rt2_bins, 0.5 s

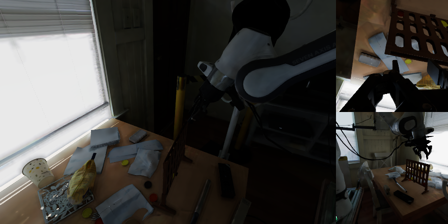R 590 142 295, 40 15 -90, -56 82 -11, 49. Camera 288 590 642, 59 -61 -53, -71 -70 3

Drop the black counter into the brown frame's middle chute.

0 149 168 128 80 152 173 117
